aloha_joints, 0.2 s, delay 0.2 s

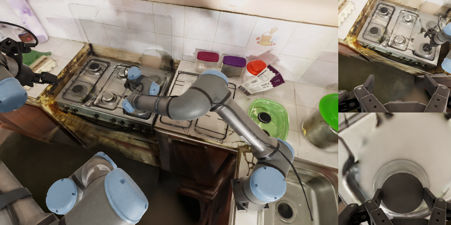R joints -39 -150 -61 -54 89 9, 627 162 -70, 6 5 -100, 66 -75 0, 76. L joints -46 -53 -110 -85 71 40, 368 442 435, 48 1 -88, 0 -100 -1, 88. Camera -139 -22 956, 55 -1 -83, -5 -100 -2
[-0.798, -0.921, -1.925, -1.491, 1.240, 0.699, 1.00, -0.689, -2.618, -1.072, -0.943, 1.559, 0.152, 0.87]

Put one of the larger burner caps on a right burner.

[-0.798, -0.921, -1.925, -1.491, 1.240, 0.699, 1.00, -0.689, -2.626, -1.071, -0.937, 1.559, 0.152, 0.71]
